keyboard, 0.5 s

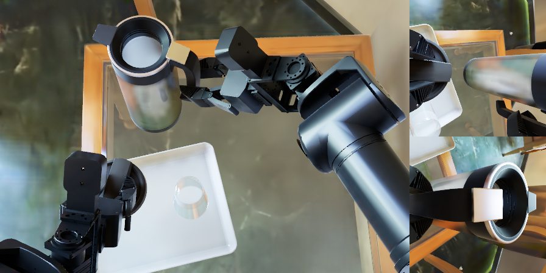R -22 894 370, -74 62 26, 33 0 94, 26. L -146 908 199, 11 78 62, 99 -1 -17, 31. Camera 1096, 0 96 29, 100 0 0

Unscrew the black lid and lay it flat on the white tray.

R> x26 L> a4 f81 s12 x31
